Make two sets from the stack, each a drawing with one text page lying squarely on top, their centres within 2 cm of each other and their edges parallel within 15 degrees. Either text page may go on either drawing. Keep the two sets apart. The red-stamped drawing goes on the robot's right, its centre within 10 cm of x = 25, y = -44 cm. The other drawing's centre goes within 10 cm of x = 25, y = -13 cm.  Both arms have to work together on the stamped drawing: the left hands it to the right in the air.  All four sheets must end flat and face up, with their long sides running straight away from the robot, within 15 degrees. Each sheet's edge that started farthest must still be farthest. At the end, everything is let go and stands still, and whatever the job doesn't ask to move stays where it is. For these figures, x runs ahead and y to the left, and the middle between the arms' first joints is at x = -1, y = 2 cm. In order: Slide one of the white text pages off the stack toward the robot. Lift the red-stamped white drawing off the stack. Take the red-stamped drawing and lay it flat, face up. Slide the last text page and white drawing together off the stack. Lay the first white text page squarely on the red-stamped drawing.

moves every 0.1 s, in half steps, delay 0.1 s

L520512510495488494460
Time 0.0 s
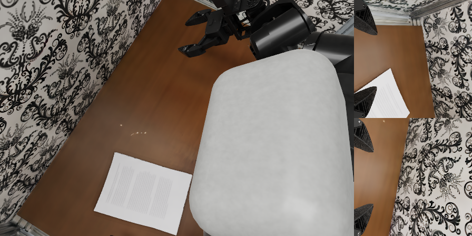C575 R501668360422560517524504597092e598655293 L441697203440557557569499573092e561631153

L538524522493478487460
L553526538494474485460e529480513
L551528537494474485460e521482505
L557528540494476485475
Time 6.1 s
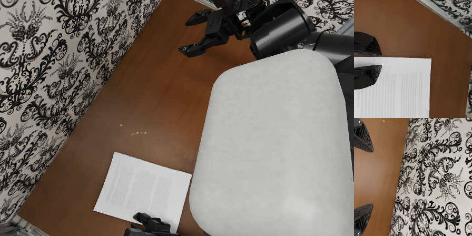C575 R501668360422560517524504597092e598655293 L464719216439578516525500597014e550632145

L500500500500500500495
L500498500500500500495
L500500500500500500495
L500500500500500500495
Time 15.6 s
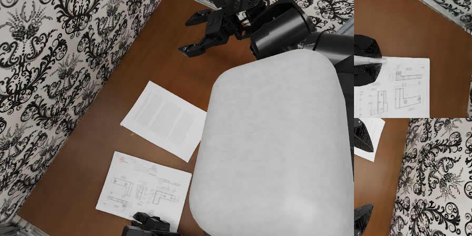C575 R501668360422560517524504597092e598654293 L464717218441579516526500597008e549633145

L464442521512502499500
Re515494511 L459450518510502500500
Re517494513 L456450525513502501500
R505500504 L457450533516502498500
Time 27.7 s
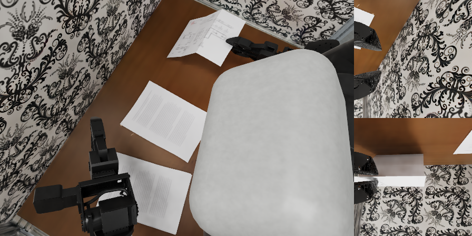C575 R545688370414518548484402509009e642606307 L447650286462548579520421558038e501652163

R552556472491500484492
R533536481495500489492
R533536484495500489492
R539546479492500486492
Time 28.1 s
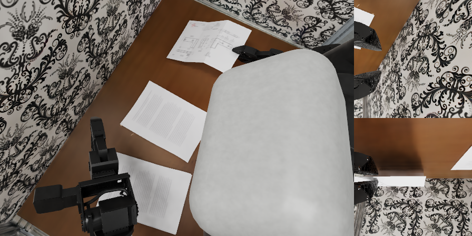C575 R552696366416527546476404513009e643604307 L447650286462548579520421558038e501652163

R550558474490500483492
R530536483495500489492
R527538486495500489492
R533548481492500486492
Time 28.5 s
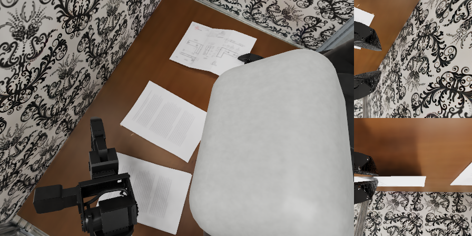C575 R560705362419537545468407518009e643604306 L447650286462548579520421558038e501652163

R533546481492500486492
R525544487493500487492
R525550490492500486492
R519534491496500491514
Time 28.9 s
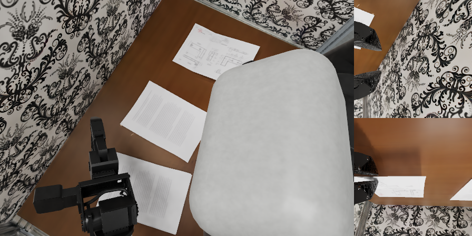C575 R566714358423547543459412523009e643604306 L447650286462548579520421558038e501652163

R509510496500500497514
R527500486500500500512
R551498475500500500505
R560488471
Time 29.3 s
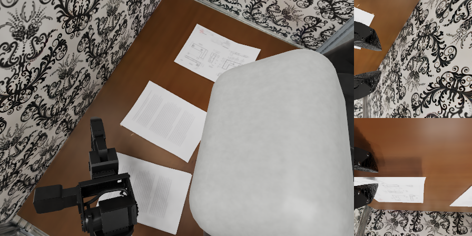C575 R570716356424549542458413524021e643604306 L447650286462548579520421558038e501652163

R550478474
R529480486
R512474496
R503468500
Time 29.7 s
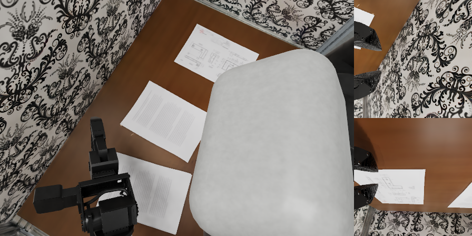C575 R578713352424550542457413524021e645598304 L447650286462548579520421558038e501652163

R503468500
R504474499
R503478500
R501484502
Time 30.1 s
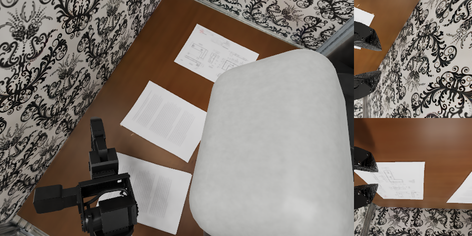C575 R578707351424550542457413524021e646593303 L447650286462548579520421558038e501652163

R501486502
R501488502
R501488502
R501486502
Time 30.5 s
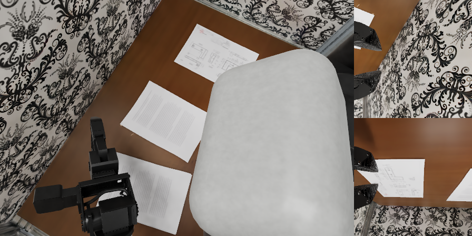C575 R579705351424550542457413524021e646590303 L447650286462548579520421558038e501652163

R501488502
R501494502
hold
hold
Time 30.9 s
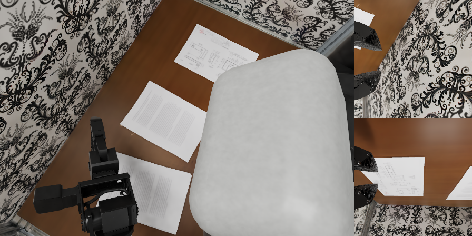C575 R579703351424550542457413524021e646589303 L447650286462548579520421558038e501652163

hold
L499504498e500500500
L494516492497498502500e510500497
L486532481492494506500e523502494
L483548470489490508500e537502490
L485562459485488511500e551500485
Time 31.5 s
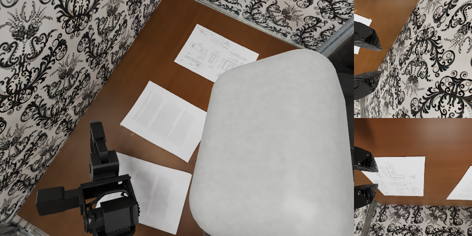C575 R579703351424550542457413524021e646589303 L445654284458549576521424561038e505652162

L487578448479488512500e561498483
L490590435475488513500e569494479
L495598425472488513500e575490478
L504604413468490511500e580484477
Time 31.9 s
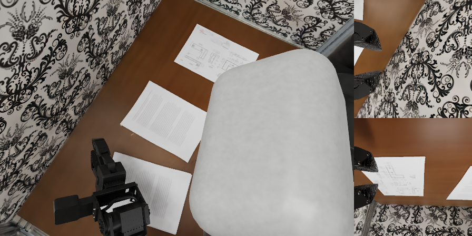C575 R579703351424550542457413524021e646589303 L442669272446555564523437574038e516651158

L513608402464492511500e582478477
L520608394460494509500e582472477
L530606389459496505500e578468478
L534598386459498505500e574464479
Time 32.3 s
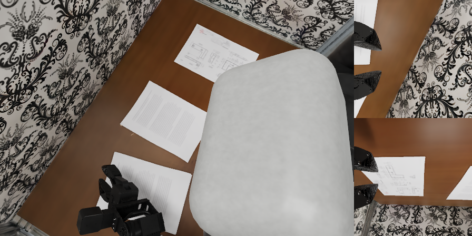C575 R579703351424550542457413524021e646589303 L444690253438564545525461589038e532647154

L538590386461500504500e569462482
L543578392463502500500e561462485
L542564401466502500500e551466488
L536548417473502500500e540470491
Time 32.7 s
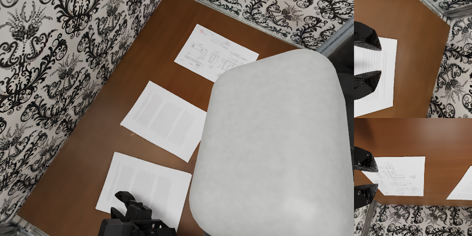C575 R579703351424550542457413524021e646589303 L450706231436571527527488596038e544640150

L531536438479502498500e530478493
L518522460486500498500e516488498
L507510485e507496500
L499502496
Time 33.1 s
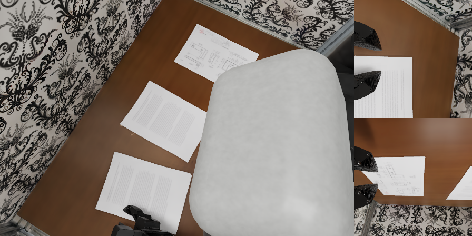C575 R579703351424550542457413524021e646589303 L455712220436575519528500596038e550636149

hold
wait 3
R472498496488510504500
R445494488477520506500
R425488482473522510500
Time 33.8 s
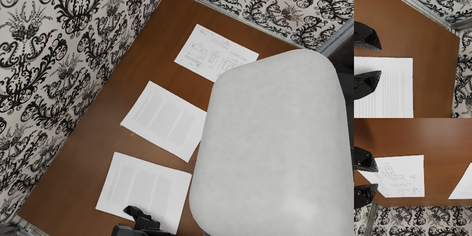C575 R576704351426552543459415532021e646589302 L455713220436575518528500596038e550636149

R426488487473522510500
R426488487475522510505
R425488485475524510505
R425490482473524510505
